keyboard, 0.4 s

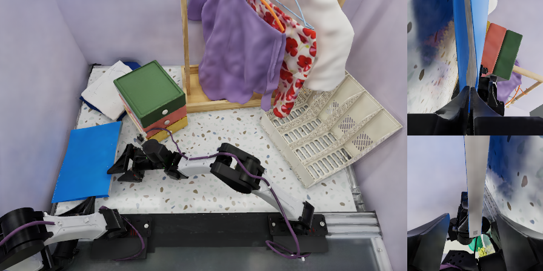R -307 889 325, -97 26 2, 26 96 -6, 66. L -384 901 238, -2 24 97, -29 -93 22, 3. Camera 973, 1 88 48, 100 -1 0

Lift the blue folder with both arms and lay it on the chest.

R> r1 s1 z2 L> d1 x3
